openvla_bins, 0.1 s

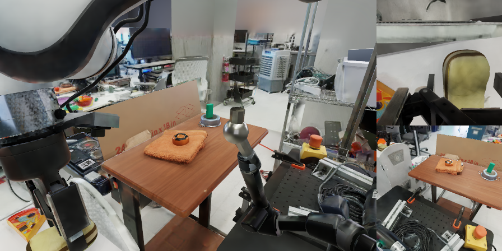R -178 169 323, 19 95 24, 73 2 -68, 76. Camera 392, 0 -92 -40

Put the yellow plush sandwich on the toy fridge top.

128 127 128 128 127 128 221
